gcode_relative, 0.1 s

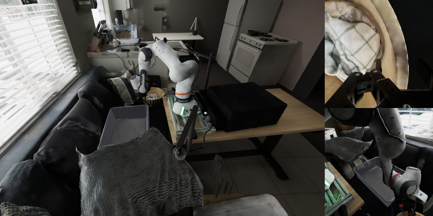R 315 -497 125, -23 -23 -95, 67 67 -32, 57. Camera 253 974 1078, -8 -80 -59, -99 10 0

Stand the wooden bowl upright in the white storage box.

G91 G1 X0.0 Y0.0 Z0.0 A0.0 B0.0 C0.0 S17.2
